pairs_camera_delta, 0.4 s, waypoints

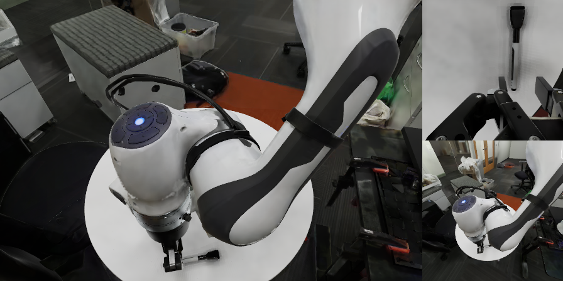R -71 219 542, 2 69 72, 17 71 -68, 39. Camera 610, -2 -69 -72

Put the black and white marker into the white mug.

position x=+6 y=+36 z=+36 rotation rx=+0.2 ry=+0.1 rz=+0.0 grip=+1
